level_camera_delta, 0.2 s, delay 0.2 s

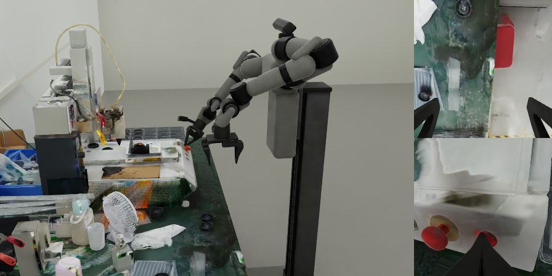R -100 799 2101, -55 73 -41, -27 31 91, 0. L 54 618 1459, 4 100 -1, 99 -4 13, 89. Camera 931, 0 34 94, 100 0 0

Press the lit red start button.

R514480505500500500541 L500500500500500500499
